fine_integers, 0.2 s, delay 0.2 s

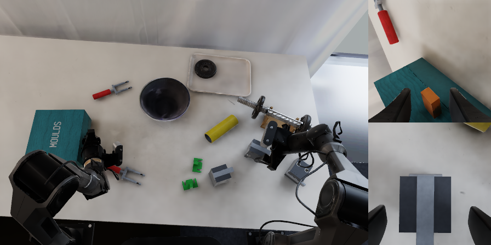R 305 -297 71, 16 39 -91, 91 -42 -2, 81. L 314 294 51, 79 35 -51, -57 10 -81, 37. Camera 17 0 867, 42 -3 -91, 4 -100 5
30523,-29718,7132,-24007,-15355,-5107,8132,31431,29441,5071,-15793,14448,-4841,3719

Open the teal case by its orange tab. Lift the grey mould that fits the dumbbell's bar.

30883,-28570,4545,-24026,-15486,-5088,8066,33122,30364,6866,-17082,13552,-6769,3612
